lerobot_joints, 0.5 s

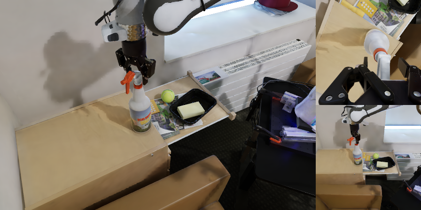R joints 14 32 8 -85 -5 116 -58, 659 246 264, 0 -1 -100, -98 19 0, 65. Camera 376 780 762, 25 -64 -72, -93 -36 0
{"j1.pos": 13.9, "j2.pos": 32.3, "j3.pos": 8.5, "j4.pos": -84.7, "j5.pos": -4.9, "j6.pos": 116.4, "j7.pos": -57.6, "grip.pos": 72}

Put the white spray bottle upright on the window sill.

{"j1.pos": 14.0, "j2.pos": 32.5, "j3.pos": 8.4, "j4.pos": -84.4, "j5.pos": -4.9, "j6.pos": 116.3, "j7.pos": -57.5, "grip.pos": 0}
